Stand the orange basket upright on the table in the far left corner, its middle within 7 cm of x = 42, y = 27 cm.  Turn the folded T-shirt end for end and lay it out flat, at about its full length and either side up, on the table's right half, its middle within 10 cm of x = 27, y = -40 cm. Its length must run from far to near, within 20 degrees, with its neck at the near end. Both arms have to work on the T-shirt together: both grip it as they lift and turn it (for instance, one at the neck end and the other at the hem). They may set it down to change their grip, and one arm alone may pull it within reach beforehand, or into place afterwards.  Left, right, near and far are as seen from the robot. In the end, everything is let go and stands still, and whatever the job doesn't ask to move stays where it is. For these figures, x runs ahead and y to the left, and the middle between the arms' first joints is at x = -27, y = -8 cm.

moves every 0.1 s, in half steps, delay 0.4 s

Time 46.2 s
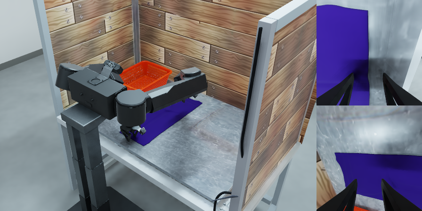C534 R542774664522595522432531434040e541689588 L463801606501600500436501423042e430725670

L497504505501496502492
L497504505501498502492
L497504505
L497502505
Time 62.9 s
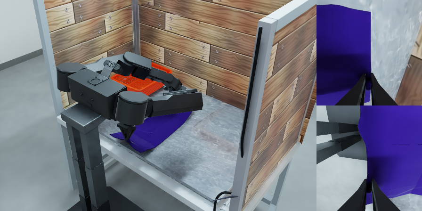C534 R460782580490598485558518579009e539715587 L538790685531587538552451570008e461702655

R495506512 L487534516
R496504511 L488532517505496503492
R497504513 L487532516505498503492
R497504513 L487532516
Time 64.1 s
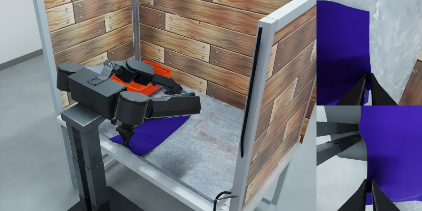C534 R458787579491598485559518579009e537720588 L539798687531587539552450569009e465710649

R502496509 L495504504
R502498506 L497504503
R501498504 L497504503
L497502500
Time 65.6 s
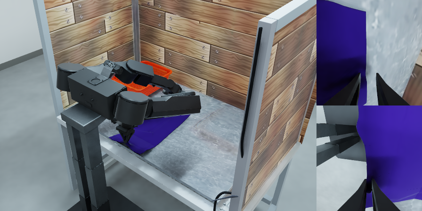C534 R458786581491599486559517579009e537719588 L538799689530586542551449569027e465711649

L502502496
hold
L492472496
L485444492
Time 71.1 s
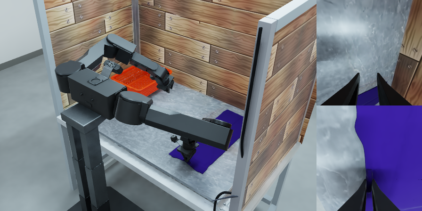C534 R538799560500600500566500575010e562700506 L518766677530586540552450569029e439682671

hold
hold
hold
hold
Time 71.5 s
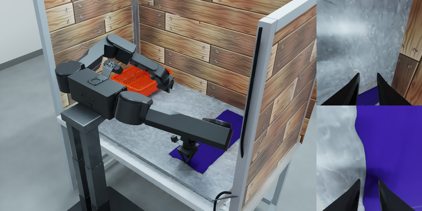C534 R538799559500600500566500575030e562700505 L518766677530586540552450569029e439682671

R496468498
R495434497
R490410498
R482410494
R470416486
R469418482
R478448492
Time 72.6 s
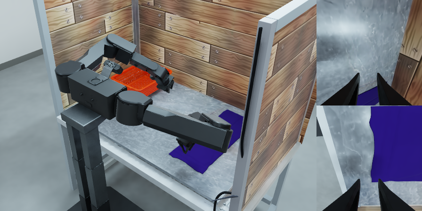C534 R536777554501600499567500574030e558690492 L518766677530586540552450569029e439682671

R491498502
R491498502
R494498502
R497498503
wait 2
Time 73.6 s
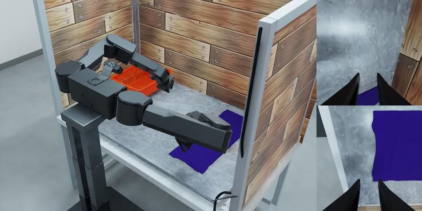C534 R535776554500600500567500575030e557690491 L518766677530586540552450569029e439682671

hold
hold
hold
hold
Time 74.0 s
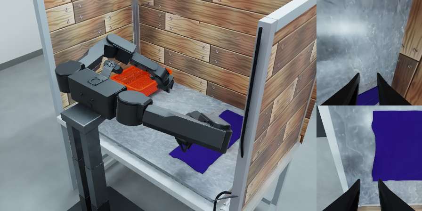C534 R535775554501600500567499575030e557690491 L518766677530586540552450569029e439682671

hold
hold
hold
hold
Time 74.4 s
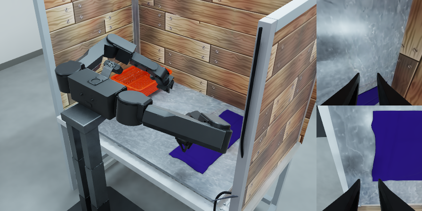C534 R535775554501600500567499575030e557690491 L518766677530586540552450569029e439682671

done
